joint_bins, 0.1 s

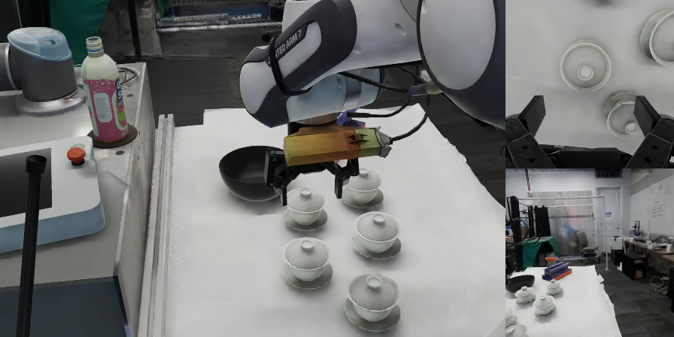R joints 8 -2 11 -131 -3 131 10, 491 164 177, 3 -2 -100, 20 -98 2, 85. Camera -253 203 732, 83 6 -55, 5 -100 -4

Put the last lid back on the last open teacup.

128 128 128 127 129 129 127 254
